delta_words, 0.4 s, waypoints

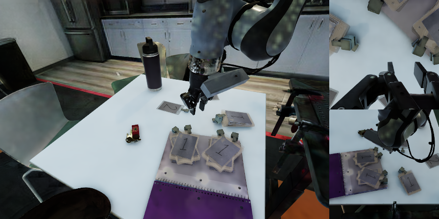R 91 359 456, -3 99 11, -89 3 -46, 35. Camera 467, -5 61 79, 100 7 0

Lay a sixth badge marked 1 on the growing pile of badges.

R left 33 down 31 near 15 tipnear 2 cw 22 tipright 2 open 1
